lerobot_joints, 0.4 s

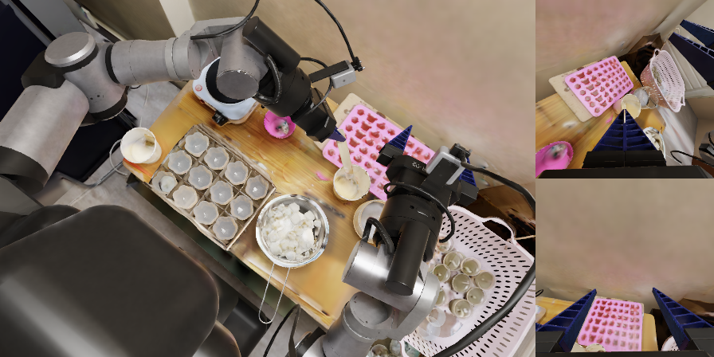R joints -23 -18 -6 -129 -18 71 -84, 532 -215 264, 94 16 -30, 17 -99 0, 103. L joints -66 39 -45 -87 83 56 69, 469 -73 177, 24 -72 -65, -55 -65 53, 2. Camera 194 -99 935, 15 12 -98, 61 -79 0
{"right_j1.pos": -23.3, "right_j2.pos": -18.3, "right_j3.pos": -5.9, "right_j4.pos": -129.4, "right_j5.pos": -18.2, "right_j6.pos": 71.1, "right_j7.pos": -84.1, "right_grip.pos": 100, "left_j1.pos": -66.1, "left_j2.pos": 39.0, "left_j3.pos": -45.3, "left_j4.pos": -86.7, "left_j5.pos": 82.8, "left_j6.pos": 55.5, "left_j7.pos": 68.6, "left_grip.pos": 2}

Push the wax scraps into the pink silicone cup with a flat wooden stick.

{"right_j1.pos": -23.0, "right_j2.pos": -21.0, "right_j3.pos": -4.5, "right_j4.pos": -129.4, "right_j5.pos": -18.5, "right_j6.pos": 70.2, "right_j7.pos": -81.1, "right_grip.pos": 100, "left_j1.pos": -66.4, "left_j2.pos": 46.1, "left_j3.pos": -40.6, "left_j4.pos": -94.9, "left_j5.pos": 82.7, "left_j6.pos": 59.9, "left_j7.pos": 62.2, "left_grip.pos": 0}
